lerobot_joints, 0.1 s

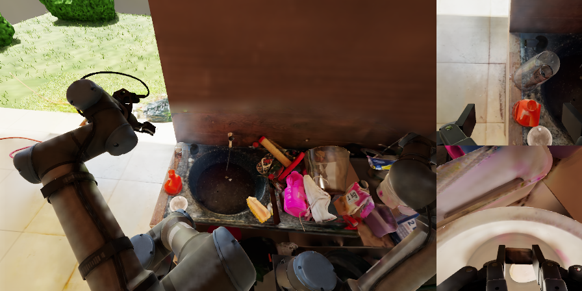R joints -137 -136 -58 -95 87 -191, 373 -906 92, -26 19 -95, 59 81 0, 30. L joints -44 -54 -110 -85 69 40, 378 365 421, 48 -2 -88, 1 -100 3, 87. Camera -121 25 931, 67 4 -74, 8 -100 2
{"right_j1.pos": -136.6, "right_j2.pos": -135.8, "right_j3.pos": -58.2, "right_j4.pos": -94.8, "right_j5.pos": 86.8, "right_j6.pos": -190.9, "right_grip.pos": 34, "left_j1.pos": -44.2, "left_j2.pos": -54.4, "left_j3.pos": -110.4, "left_j4.pos": -84.8, "left_j5.pos": 69.3, "left_j6.pos": 40.2, "left_grip.pos": 99}

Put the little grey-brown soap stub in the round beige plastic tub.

{"right_j1.pos": -136.6, "right_j2.pos": -137.4, "right_j3.pos": -61.1, "right_j4.pos": -90.4, "right_j5.pos": 86.6, "right_j6.pos": -190.8, "right_grip.pos": 0, "left_j1.pos": -44.2, "left_j2.pos": -54.4, "left_j3.pos": -110.4, "left_j4.pos": -84.8, "left_j5.pos": 69.3, "left_j6.pos": 40.2, "left_grip.pos": 100}
